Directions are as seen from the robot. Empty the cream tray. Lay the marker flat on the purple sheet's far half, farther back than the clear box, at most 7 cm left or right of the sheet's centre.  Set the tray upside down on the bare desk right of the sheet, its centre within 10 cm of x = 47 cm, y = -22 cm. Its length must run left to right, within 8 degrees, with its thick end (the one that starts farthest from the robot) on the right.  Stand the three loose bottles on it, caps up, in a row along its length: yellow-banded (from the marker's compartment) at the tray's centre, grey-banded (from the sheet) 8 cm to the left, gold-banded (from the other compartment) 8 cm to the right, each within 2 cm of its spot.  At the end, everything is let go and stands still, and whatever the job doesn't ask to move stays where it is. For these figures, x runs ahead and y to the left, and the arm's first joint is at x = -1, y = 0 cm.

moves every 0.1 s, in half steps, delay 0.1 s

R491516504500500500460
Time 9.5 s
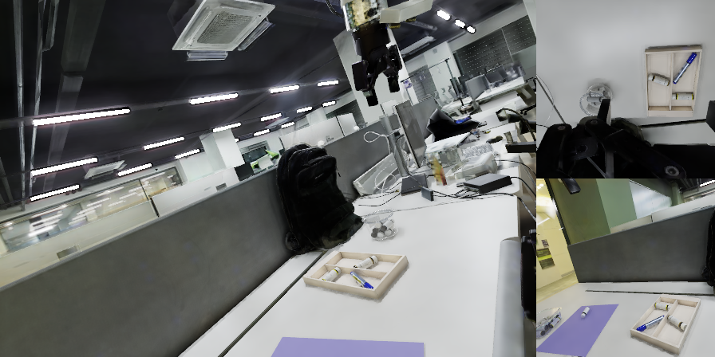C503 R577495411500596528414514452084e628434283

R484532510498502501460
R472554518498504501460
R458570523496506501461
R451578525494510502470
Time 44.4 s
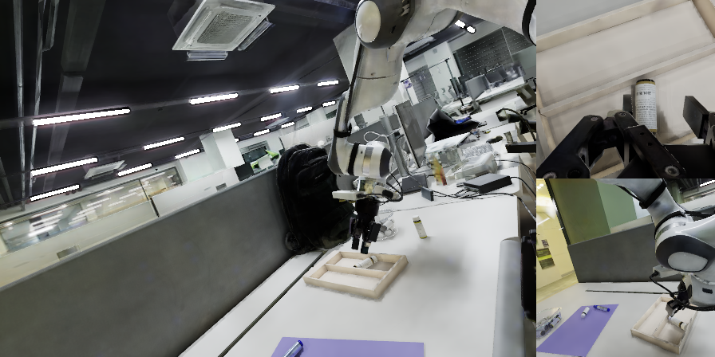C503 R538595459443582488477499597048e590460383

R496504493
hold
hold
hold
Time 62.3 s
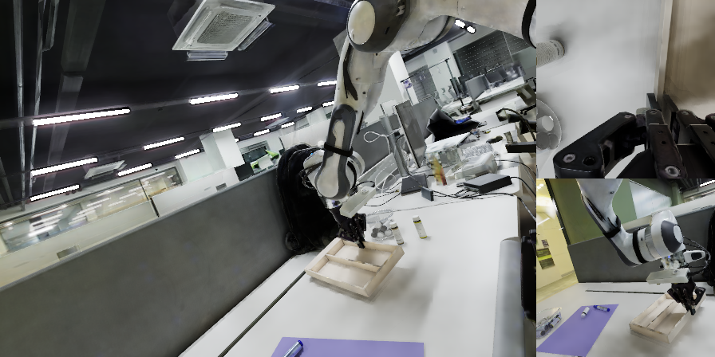C503 R547595470518598509412520457005e584461381

R561410416512540460495
R561414418510540458495
R559416419508540459495
R558420421505538457495
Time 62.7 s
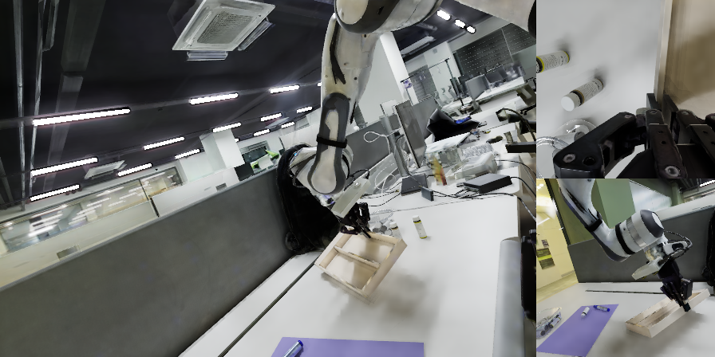C503 R553585461539592510411540477005e577453372

R557422423505538457495
R555426424504538458495
R553428426501538456495
R550430431499538457495
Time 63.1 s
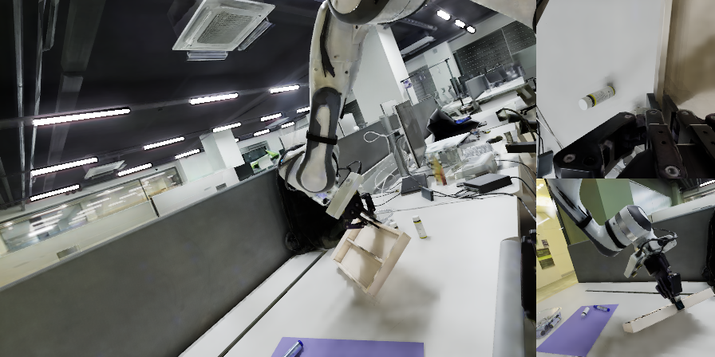C503 R560576451559581504419559494005e573450367

R545434435497538457495
R542440438495540458495
R537450437491540459495
R535460435488542460495
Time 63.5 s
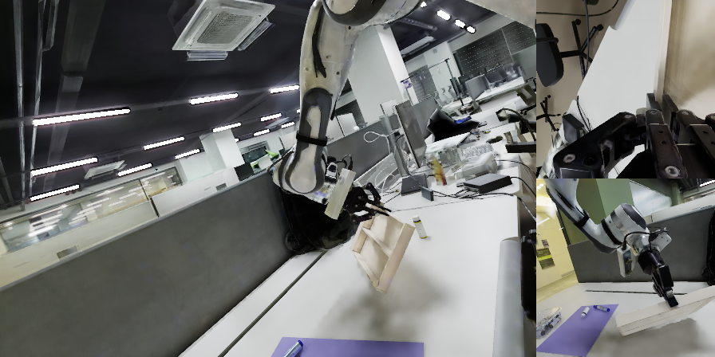C503 R568567442575566493434575508005e569451366

R532466432486542462495
R528470433484544463495
R526470431482544463495
R524472432480544464495
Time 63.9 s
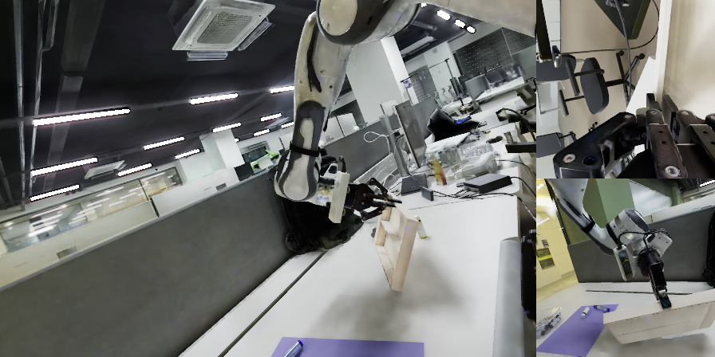C503 R574562434584549476453587515005e565457368

R524474432478544464495
R521478430476544465495
R519480431474544465495
R517486431473544468495
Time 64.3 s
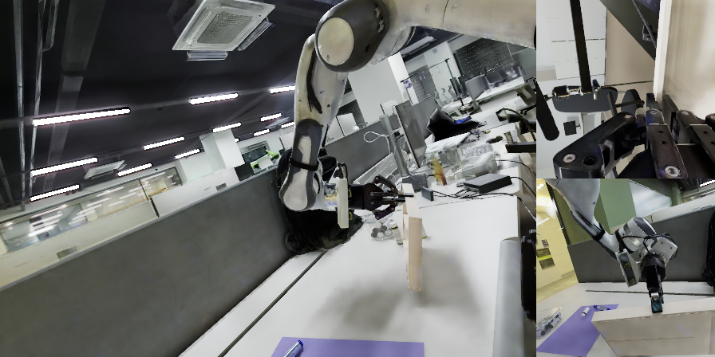C503 R580559425585530457474595515005e562466373

R517492431471546468495
R515498436470544473495
R512504443471540476495
R504504458478532485495
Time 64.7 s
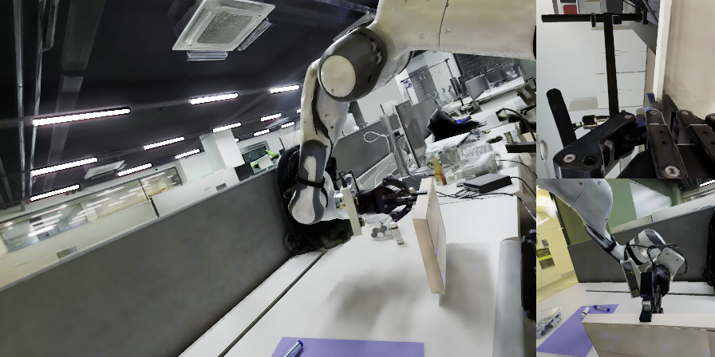C503 R585558417579509440494600507005e560476378

R494508470486524493495
R486510479489520499495
R481508482492516502495
R481504484493514504495
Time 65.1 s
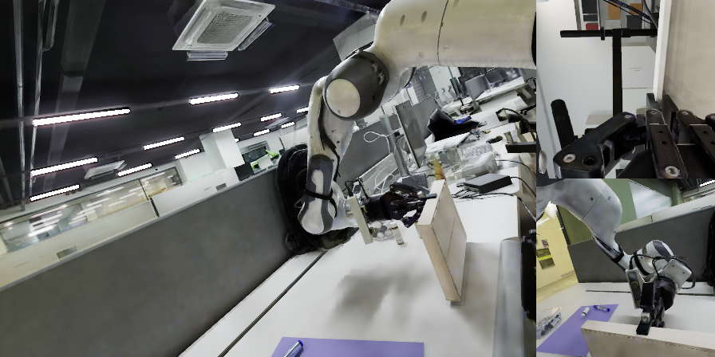C503 R587561414575501434501600502005e560483381

R483500484495514503495
R485500483495514503495
R485502483495514503495
R485506483495512503495
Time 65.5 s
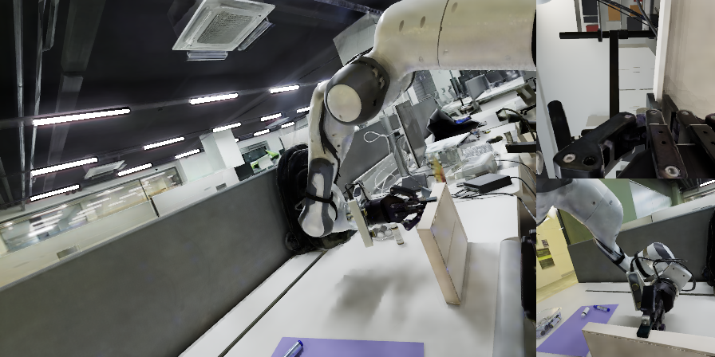C503 R587563414575501434501600502005e560485381

R485512483495512503495
R485510483495512503495
R485508483495512503495
R485504483495512505495
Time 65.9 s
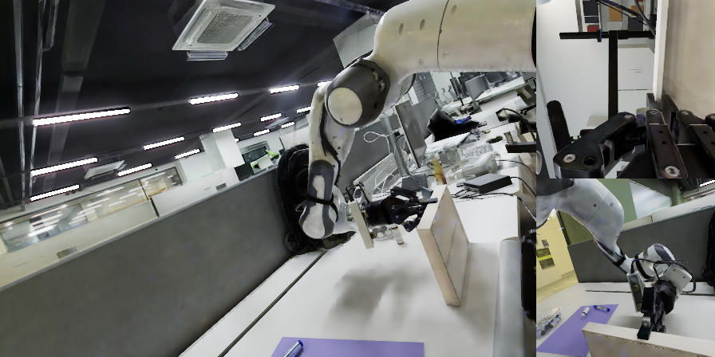C503 R587564414575500434502600502005e560486381

R485504483495512505495
R487504483495512505495
R487502483495512505495
R488502487495510505495
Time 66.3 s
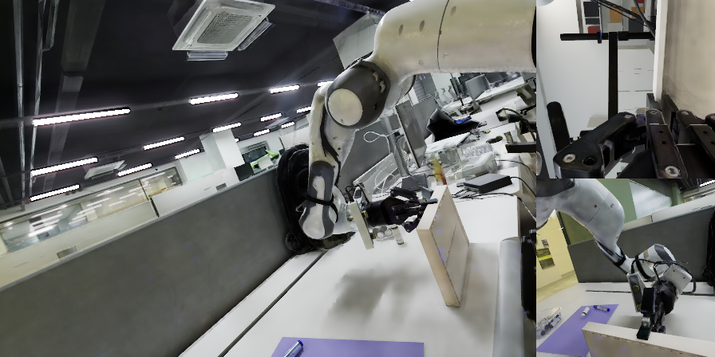C503 R586564414574500433502600501005e560486382

R491502490497508505495
R494504493497504503495
R495504497
R498502499
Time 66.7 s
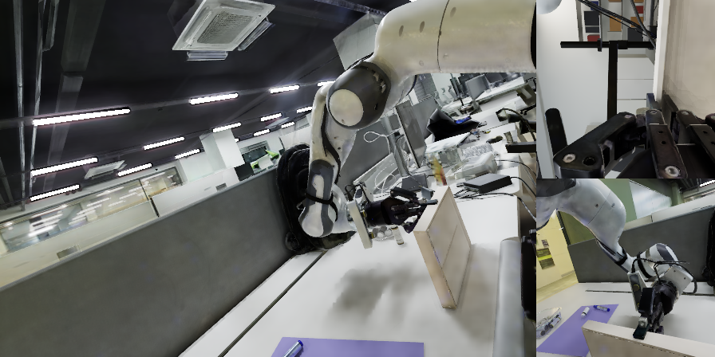C503 R585564412571500430500600500005e561487382

hold
hold
hold
hold
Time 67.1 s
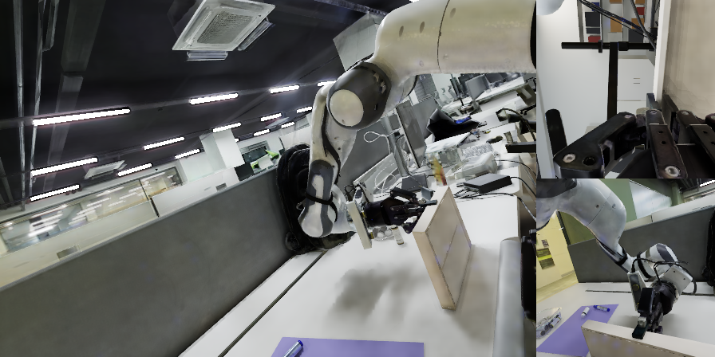C503 R585564412571500429500600499005e561487382

hold
R501502502500500500540
R499502502500500500540
R497502505500500500540
R496498509502498499540
